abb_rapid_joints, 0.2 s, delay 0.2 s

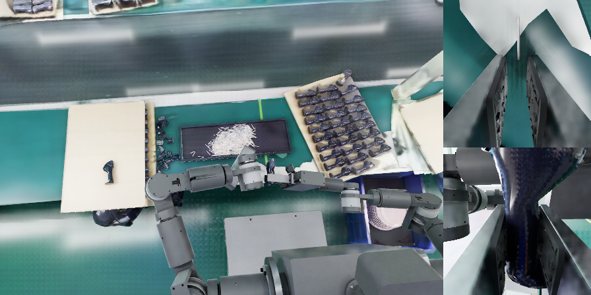R joints 134 -81 3 91 45 15 -90, 313 117 193, 14 97 19, 2 19 -98, 17. L joints -6 74 17 -99 -89 78 41, 374 225 17, 6 9 -99, -83 56 0, 11. Camera 168 293 1139, 27 -2 -96, -8 -100 0
T_ROB_R: MoveAbsJ [134.1,-80.8,2.8,90.8,45.2,15.2,-90.5], vmax, fine, tool0;
T_ROB_R: g_MoveTo 16.7;
T_ROB_L: MoveAbsJ [-5.6,74.4,17.3,-98.9,-88.9,78.1,41.4], vmax, fine, tool0;
T_ROB_L: g_MoveTo 11.3;

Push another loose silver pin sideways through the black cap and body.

T_ROB_R: g_MoveTo 0.0;
T_ROB_L: MoveAbsJ [-5.3,74.4,17.5,-99.0,-88.6,77.8,41.2], vmax, fine, tool0;
T_ROB_L: g_MoveTo 11.0;
